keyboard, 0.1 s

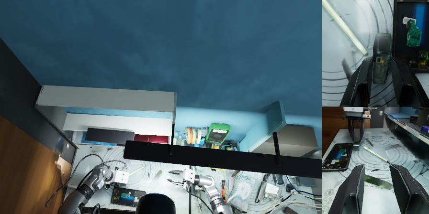R 56 1040 197, -98 13 17, 18 1 98, 29. L -183 1098 179, 32 94 -9, -14 -5 -99, 21. Camera 1137, 1 88 47, 100 -1 0

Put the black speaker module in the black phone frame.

L> d17 f2 s18 x21
